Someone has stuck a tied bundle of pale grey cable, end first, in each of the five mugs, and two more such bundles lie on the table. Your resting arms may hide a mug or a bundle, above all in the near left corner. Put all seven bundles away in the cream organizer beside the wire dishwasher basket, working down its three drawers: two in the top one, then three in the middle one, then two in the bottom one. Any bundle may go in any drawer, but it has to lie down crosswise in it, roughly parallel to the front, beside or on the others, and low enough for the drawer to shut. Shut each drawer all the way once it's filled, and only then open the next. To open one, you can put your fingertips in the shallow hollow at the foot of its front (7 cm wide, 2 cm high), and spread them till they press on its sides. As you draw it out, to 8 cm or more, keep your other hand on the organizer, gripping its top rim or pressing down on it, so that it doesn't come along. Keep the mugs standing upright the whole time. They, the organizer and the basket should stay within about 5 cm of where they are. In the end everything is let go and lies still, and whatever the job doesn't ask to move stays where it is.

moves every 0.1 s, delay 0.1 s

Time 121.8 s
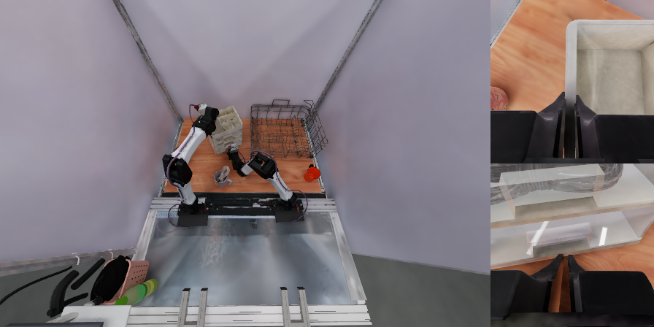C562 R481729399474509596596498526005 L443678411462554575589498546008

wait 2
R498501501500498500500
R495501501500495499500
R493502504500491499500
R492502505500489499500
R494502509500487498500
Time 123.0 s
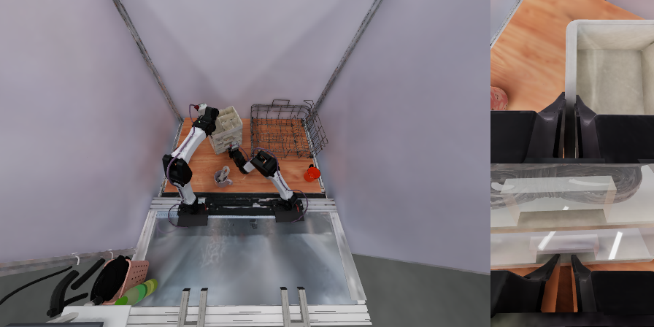C562 R479729401459510591591499542013 L443678411462554575589498546008

R496507504499498498526
R498509505499499498521
R498508504499499498515
R499508505
R500508505
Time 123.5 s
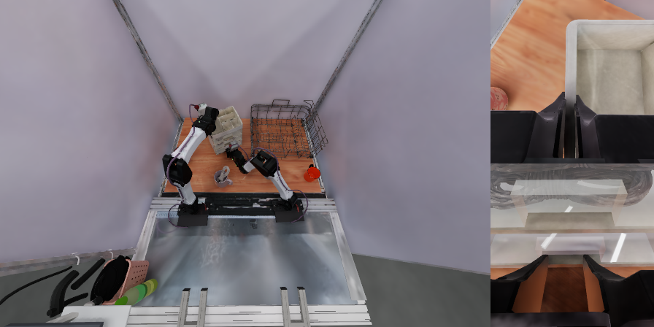C562 R477729401456510589590499544040 L443678411462554575589498546008

R500508505
R500508505
R501507504
R501506503
R502504502
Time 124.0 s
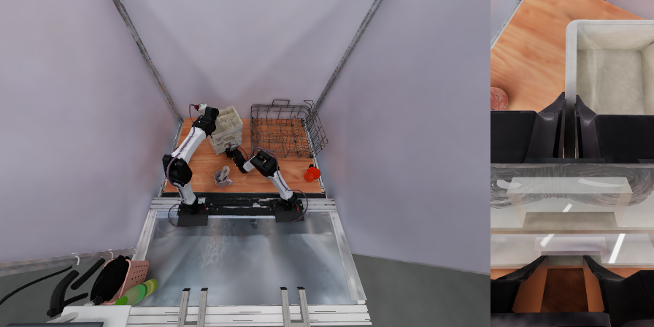C562 R477730402456511589590498545040 L443678411462554575589498546008

R502503501
R502503501
R502503501
R502503501
R502503501
R502503500
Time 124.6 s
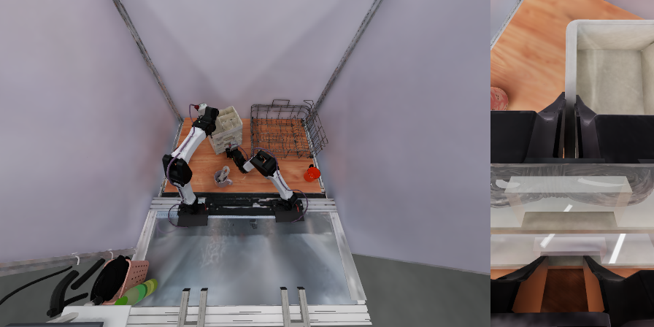C562 R477730402456510589589499545040 L443678411462554575589498546008

R502503500
R502503500
R502503500
R501503500
R501503500500500499538
R501502500500500499538
R501502499500500499529
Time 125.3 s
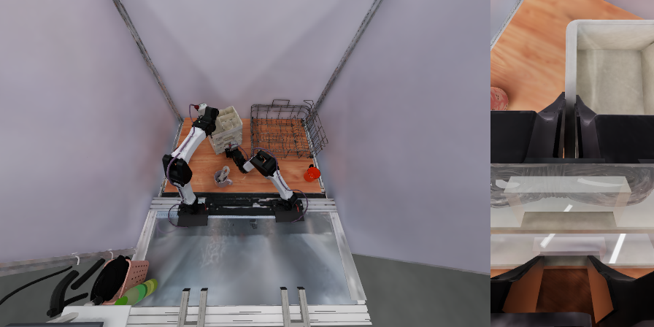C562 R477730403456510589590498544057 L442678411462554575589498546008

R498503497499499499513
R498503497499499499513
R498503497499499499513
R506501487499500499513
R513500477499500499513
R519500466499500499513
R523500458498500499513
R523500457498500499513
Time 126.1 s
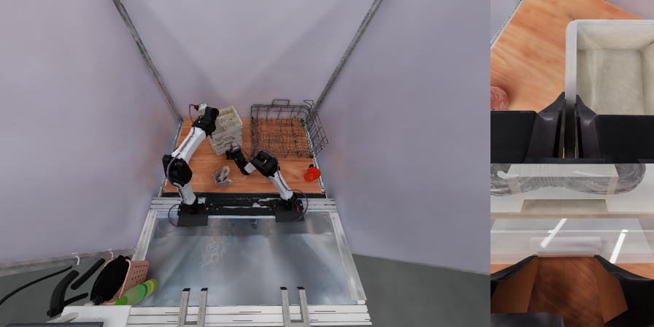C562 R480730398455509589589498545064 L442678411461554575588498547008

R524499457499501499513
R523499458499501500513
R524499459499502500513
R522498465499502500513
R519498470499502500513
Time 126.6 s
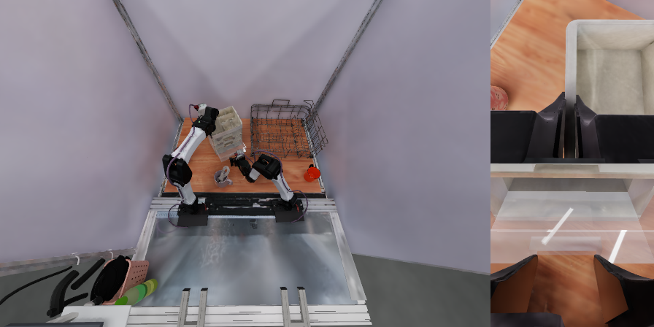C562 R488730384454509589589498546064 L442678411461554575588498547008

R513498481499502500513
R509498488498502500513
R506498493498502500513
R506498493498502500513
R506498493498502500496
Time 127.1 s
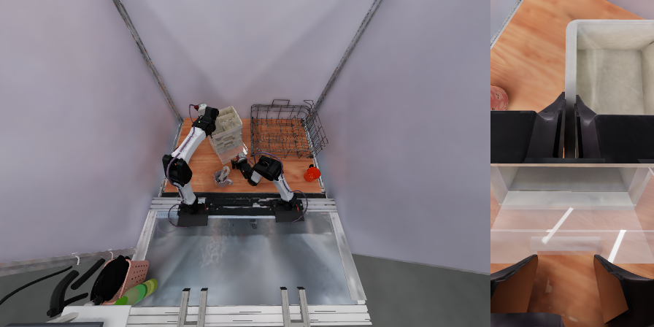C562 R490730379454509589589498546064 L442678411461554575588498547008

R506498493
R505498495
R502495498
R498491500501501503500
R496491499501500503500
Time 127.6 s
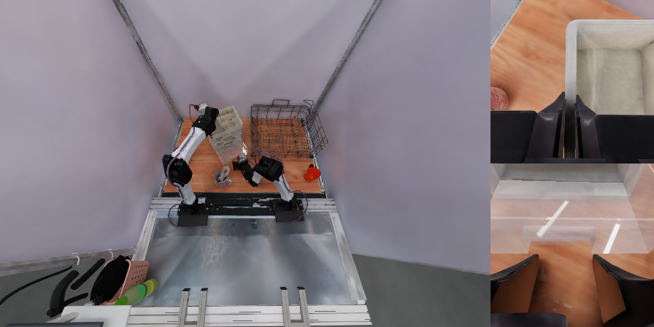C562 R493732378457513589590495544062 L442678411462554575589498546008

R500500500500500500500
R500500500
hold
hold
hold
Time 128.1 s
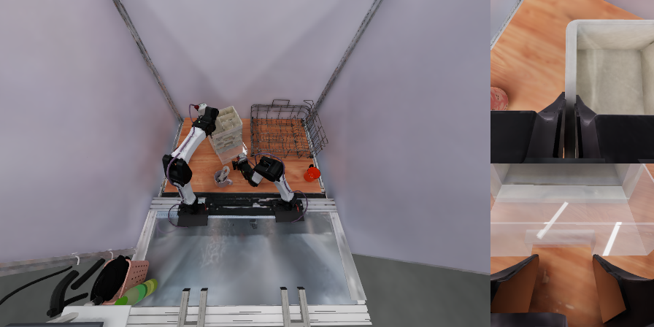C562 R493731377457512590590496543062 L442678411462554575589498546008

hold
hold
R503493496 L500493499500500500524
R505485491 L500486499500500500524
R508478486 L502472495501500500531
R508474484 L504470491499499500512
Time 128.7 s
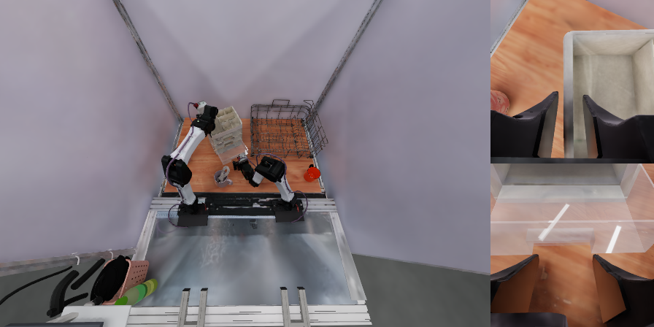C562 R494729376458513590590495543062 L443671412463550579589495545031

R516475476501498500506 L503479484493498502511
R524478470500496499506 L502488481489497505505
R530476459498495497508 L508506465484506506513
R527471452497494496500 L515526454480515508511
R519471454495494495505 L521554443476524510514
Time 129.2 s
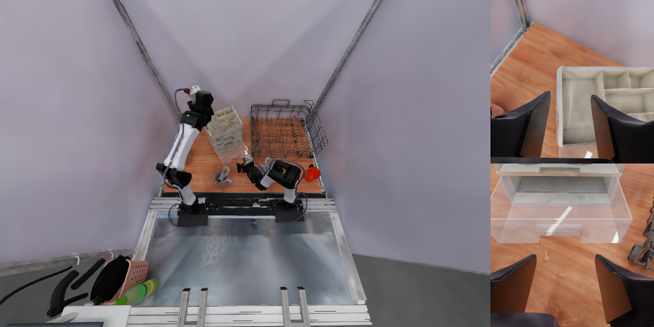C562 R503716365454511588589496546069 L447643407468537587591485540051

R515478460493497493500 L525561438477531508508
R517492472490500489505 L527569440481534507512
R520504477487503484500 L531572447485535505508
R525504484487504482500 L535580451487536504512
R526496488488506483500 L537583452488537503508
